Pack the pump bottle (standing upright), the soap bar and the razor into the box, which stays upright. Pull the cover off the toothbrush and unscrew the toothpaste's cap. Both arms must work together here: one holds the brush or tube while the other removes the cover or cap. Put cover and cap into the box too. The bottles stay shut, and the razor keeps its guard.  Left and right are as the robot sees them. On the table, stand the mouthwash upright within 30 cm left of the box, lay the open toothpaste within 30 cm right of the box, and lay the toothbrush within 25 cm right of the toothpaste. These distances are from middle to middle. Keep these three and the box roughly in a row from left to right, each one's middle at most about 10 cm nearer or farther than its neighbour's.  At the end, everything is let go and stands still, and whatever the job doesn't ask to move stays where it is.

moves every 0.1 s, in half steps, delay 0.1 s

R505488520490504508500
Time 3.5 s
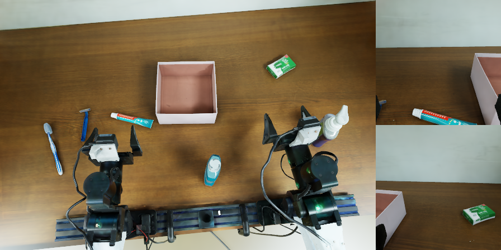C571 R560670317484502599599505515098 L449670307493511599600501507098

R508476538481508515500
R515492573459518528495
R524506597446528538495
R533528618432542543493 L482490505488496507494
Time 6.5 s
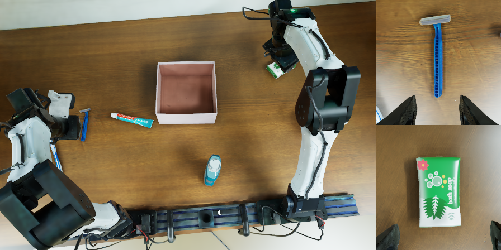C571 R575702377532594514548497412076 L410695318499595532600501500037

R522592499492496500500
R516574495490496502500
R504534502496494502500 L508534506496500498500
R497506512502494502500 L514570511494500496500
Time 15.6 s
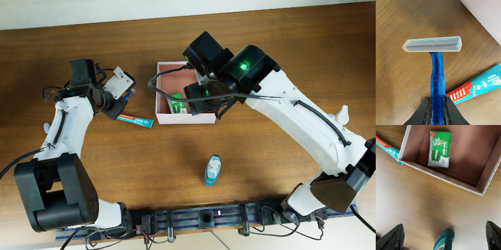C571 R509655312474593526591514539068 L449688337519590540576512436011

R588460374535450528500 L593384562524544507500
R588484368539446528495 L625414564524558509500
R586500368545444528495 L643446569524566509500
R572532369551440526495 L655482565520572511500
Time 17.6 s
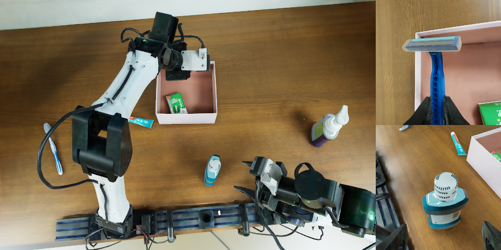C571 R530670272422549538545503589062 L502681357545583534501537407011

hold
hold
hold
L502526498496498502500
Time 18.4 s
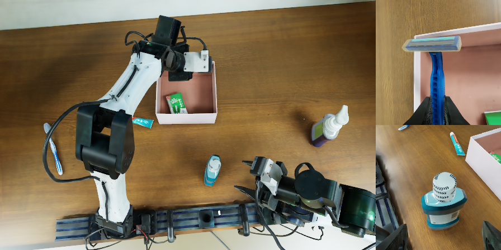C571 R530670272422549539546502589062 L504688359546582535500539408011

L487618473488498505500
L489610477490498506500
L489606477492498504500
L489588479492498504500
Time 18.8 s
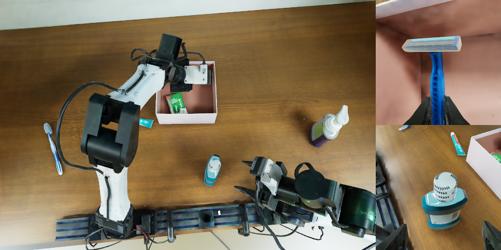C571 R530670272422549538545502589062 L504704358546582534501538407011

L489570479492498504500
L492534494496498504500
L496506506502498502500
L496498504
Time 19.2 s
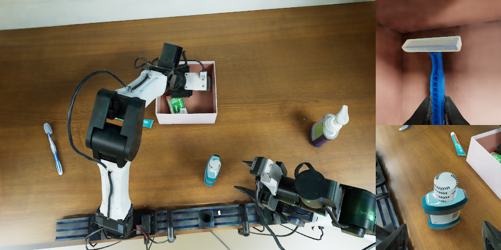C571 R530670272422549538545502589062 L504711358545583533500537407011

L496498504
L494500502
L494500502
L494500502500498502520
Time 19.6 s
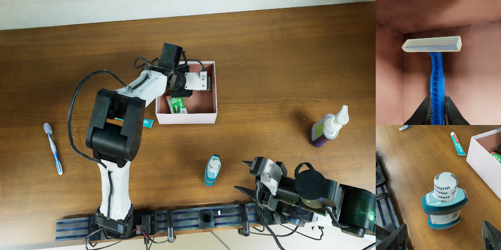C571 R530670272422549538545502589062 L504710358546582534501537407011

L494500502500498502520
L494500502500498502512
L496500502
L496500502
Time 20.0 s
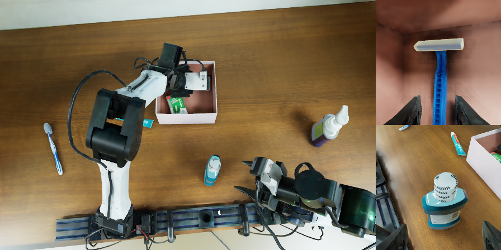C571 R530670272422549538545502589062 L504711358546582534501537407029

L496500502
R479532511498500494495
R457562524496500490495
R441582529495498486500 L501458512504498498500
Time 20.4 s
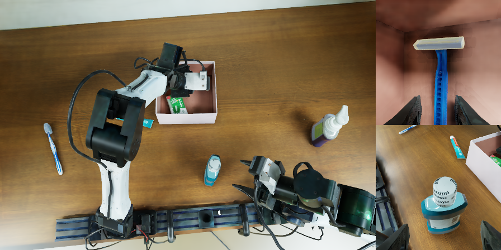C571 R527671273421547540546503589058 L504711359545583534501538407029

R435582529493496486500 L505418522508500498500
R445558520494496490500 L505372522510500496500
R459544514496498492500 L505338518512500497500
R474510507500498498500 L500316510510492494500
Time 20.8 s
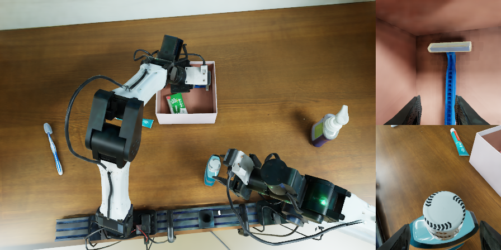C571 R516681279423550539546503589057 L504700360544584531500535406029

R484486503502498502500 L494312506506484492500
R492482502 L476346489490456492500
R494482502 L461382476474432489500
R494484500 L446414465464408488500
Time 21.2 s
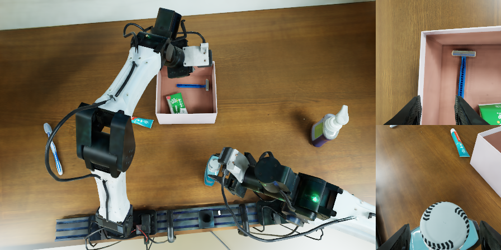C571 R515681280423550539546503589057 L501677358540586532514529405029

R492484500 L438428465460392488500
R492484500502498502494 L432432465462382488505
R494484500502498500494 L429432467468376489505
R494484500502498500488 L424462454470372495500
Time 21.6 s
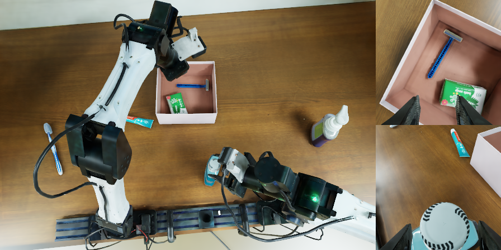C571 R514681280423550539546503589052 L493670352525593527560507421033

R496486500502500502488 L417490442466370500500
R498496500500500500488 L413510440470366503500
R500500498500500500488 L413522442474366505500
R498454500502500504488 L410528446482364507505
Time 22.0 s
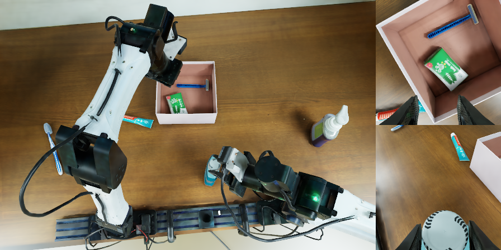C571 R514679280422549539546502589036 L485670345511597522592498462033

R496410502504500508488 L408530444488364509505
R496374502505500512494 L408542444491364512505
R496352502507500516494 L411552442495364514500
R500358500505500512494 L411566442503364518500
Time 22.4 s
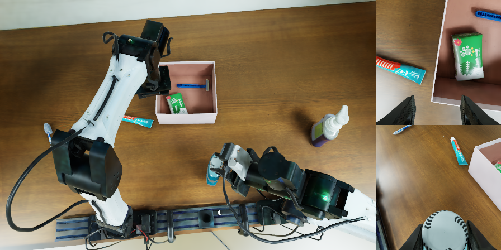C571 R515669280423550538546502589034 L472677338494599513597503523039

R502366500504500508504 L410574446511364521500
R502370500504500508500 L410572446517368525500
R502370498504500510500 L410570448519372527500
R502404498504500506500 L427542469525394521500
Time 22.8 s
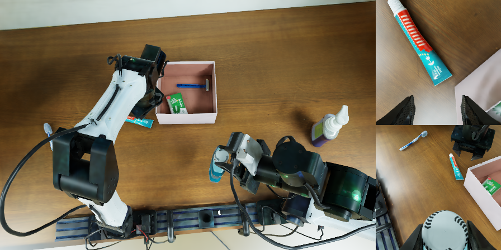C571 R516647279422550539546502589034 L459693329477597503559511580040

R502440498500500502500 L440518491529414517500
R502474500 L458500498523444513500
R500484500 L468496495516464511500
R500482502 L474496489508480508500
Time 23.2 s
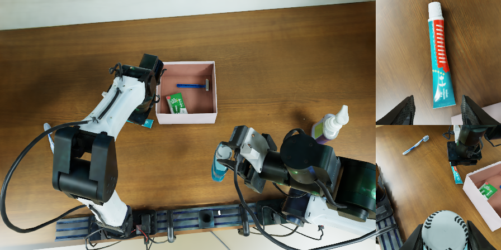C571 R516642279423552538545502589034 L454695328471595505531505595040

R502478500504502506500 L478496489506488506500
R502478500504502506500 L480496489504492506500
R502482500502502506500 L480496489502492506500
R502490502 L484494493502494504500
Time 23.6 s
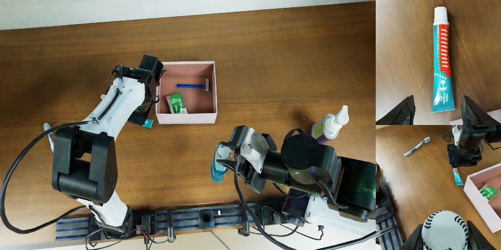C571 R516640278422551537544502590034 L452695327468595505526503597040

R502494502 L490496496
R502496502 L496498496
R500496502
R500498504
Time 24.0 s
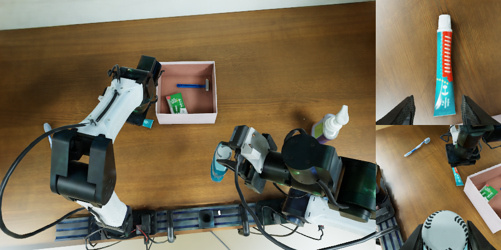C571 R516640278422551537545503589034 L451695327467594506524502597040

hold
hold
hold
hold
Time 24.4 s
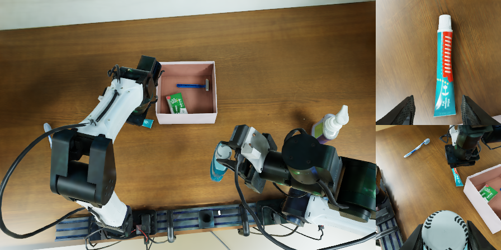C571 R516640279422550538545503589034 L451695327467594506524502597040

L490536498496500500500
L480570495492500502500
L470596493490500502500
L468612493486502501500
L472598493486504501500
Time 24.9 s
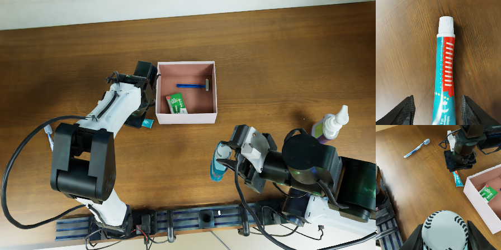C571 R516640279422550538545503589034 L447704328467594506521501598040

L478576495488506501500
L492538510496506500500
L499516520500506500500
L501508516
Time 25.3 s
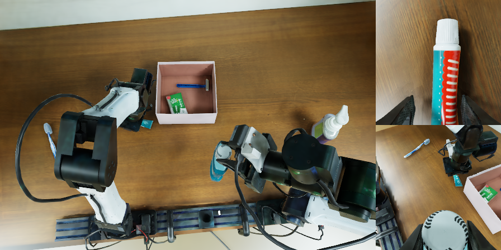C571 R516640279422550538545503589034 L444713329467594505521502598040

L501508514
L501508514
L501508514
L501508514
L501508514
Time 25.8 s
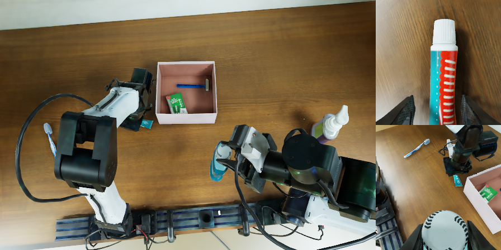C571 R516640279422550538545503589034 L444713329467594506522502598040

L502508510498502500494
L500504506498502500494
L500504502498500500488
L500504498498500500488
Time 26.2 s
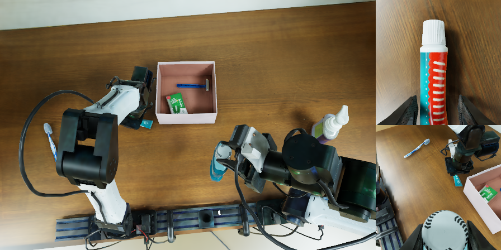C571 R516640279422550538545503589034 L444713331467594506523502597031

L500504496498500500488
L500504496498500500488
L500504496498500500488
L500504496498500500489
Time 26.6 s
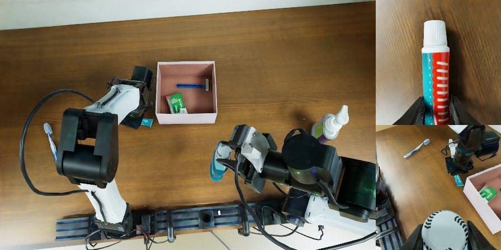C571 R516640279422550538545503589034 L444713331467594506523502597020

L500504496498500500494
L500504496498500500494
L500504496498500500494
L500504496498500500504
